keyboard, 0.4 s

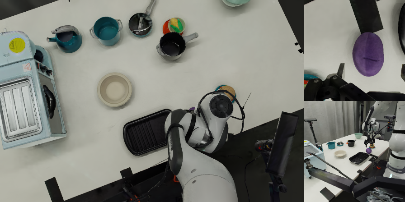R 190 1021 76, -1 100 -1, -100 -1 4, 88. Camera 1113, 0 99 14, 100 0 0

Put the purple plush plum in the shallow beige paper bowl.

> f34 s1
